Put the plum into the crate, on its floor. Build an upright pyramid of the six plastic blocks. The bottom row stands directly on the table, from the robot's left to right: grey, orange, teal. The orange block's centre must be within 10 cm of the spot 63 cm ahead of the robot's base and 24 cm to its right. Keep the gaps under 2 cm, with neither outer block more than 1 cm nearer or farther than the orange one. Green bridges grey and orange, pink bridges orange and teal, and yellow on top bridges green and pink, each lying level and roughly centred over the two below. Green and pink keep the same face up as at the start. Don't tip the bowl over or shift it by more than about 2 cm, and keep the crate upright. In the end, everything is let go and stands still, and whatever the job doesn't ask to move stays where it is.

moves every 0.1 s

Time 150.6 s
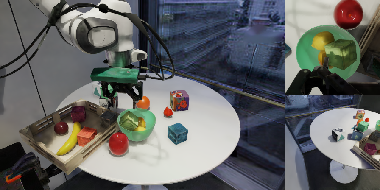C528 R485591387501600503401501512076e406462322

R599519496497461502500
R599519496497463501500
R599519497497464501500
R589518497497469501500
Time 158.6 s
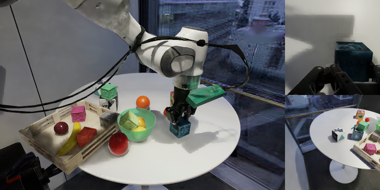C528 R536606383499600500417499444045e442489331

R550467452500476500490
R558493445500481500490
R547520458500488500490
R536538475500493501490
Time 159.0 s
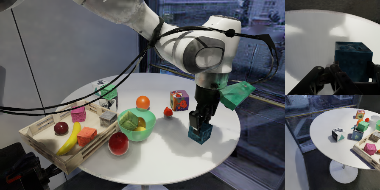C528 R549601367499600500428499431045e446492325

R523541492500495501490
R516535503500497500490
R513523506500497499490
R513514505501498498490
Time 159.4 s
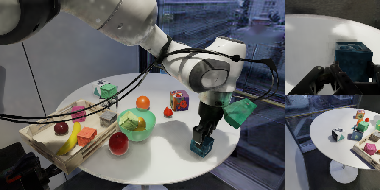C528 R551613366496600499429497430045e451499325

R512508504501498497490
R512505503500498497490
R511504502500498497490
R510503502500498497490
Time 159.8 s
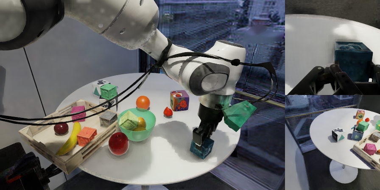C528 R552615366497600500429497430045e452501325

R510503502500498497490
R510503502500498497490
R510503502500498498490
R509503502
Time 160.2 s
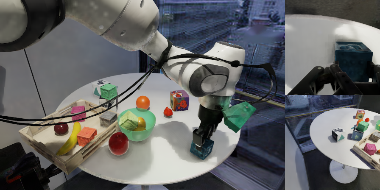C528 R552616366497600499429497429045e452501325

R509503502
R509503502
R510502502500498497490
R510501502500498497490
